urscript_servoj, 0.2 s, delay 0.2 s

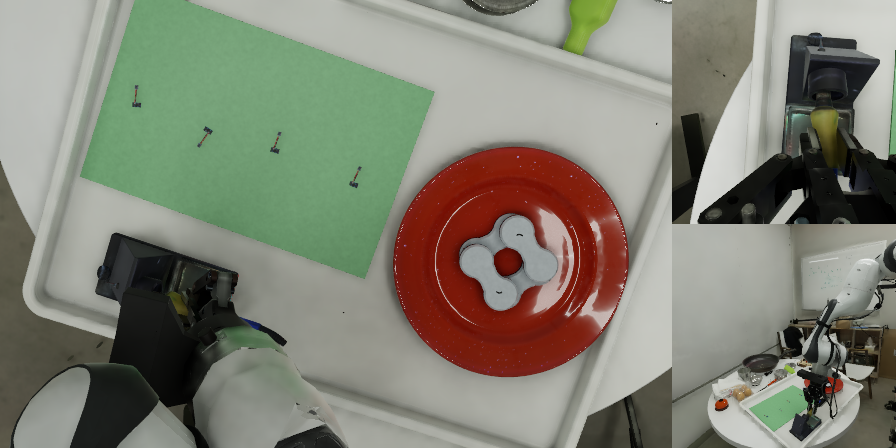R joints 2 37 10 -126 64 162 52, 517 130 67, 9 40 -91, 97 -23 0, 18. Camera 725 -34 855, -15 2 -99, 2 -100 -3
servoj([0.0345, 0.6389, 0.1676, -2.2027, 1.1217, 2.8259, 0.9015])
rq_move(203)

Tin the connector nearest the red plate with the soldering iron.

servoj([0.0497, 0.6511, 0.1747, -2.1877, 1.1260, 2.8397, 0.9037])
rq_move(255)
